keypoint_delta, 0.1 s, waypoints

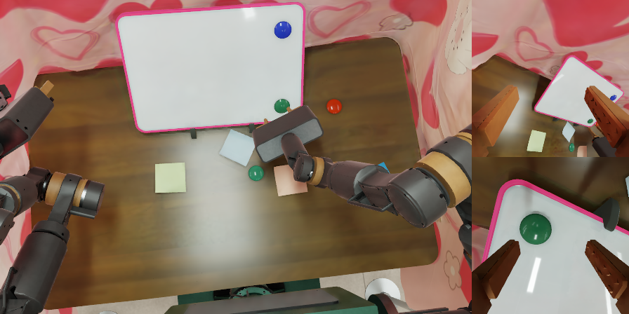R 101 1039 280, -8 82 57, -89 20 -41, 52. L -351 760 244, 11 65 75, 82 -49 30, 53. Camera 1132, 0 98 17, 100 0 0

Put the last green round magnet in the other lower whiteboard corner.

R466514489467521476486509458 L500500500497502498504497501
